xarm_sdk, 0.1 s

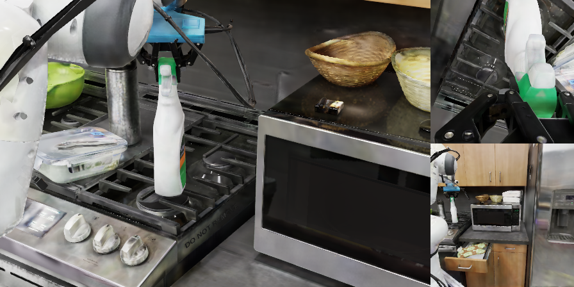R 518 540 361, 19 30 -93, -83 56 1, 35. Camera -33 -549 768, 47 78 -41, 86 -52 0
arm.set_servo_cartesian([517.9, 539.6, 361.4, 179.5, 20.9, -124.4])
arm.set_gripper_position(337)

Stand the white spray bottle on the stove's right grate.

arm.set_servo_cartesian([522.4, 569.0, 373.3, 179.8, 21.9, -120.3])
arm.set_gripper_position(0)
